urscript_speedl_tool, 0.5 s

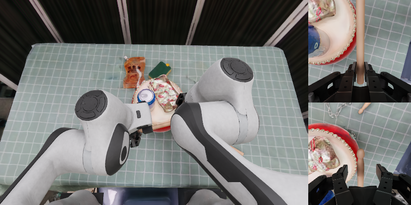R 96 640 182, -21 98 -5, 24 0 -97, 55. L -56 670 152, 21 98 6, 21 2 -98, 14. Camera 854, 1 93 36, 100 -1 0

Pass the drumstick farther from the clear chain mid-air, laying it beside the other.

speedl(in_tool([0.000, 0.000, 0.000, 0.00, 0.00, 0.00]), a=5) # right
rq_move(89) # right
speedl(in_tool([0.000, 0.000, 0.000, 0.00, 0.00, 0.00]), a=5) # left
rq_move(255) # left
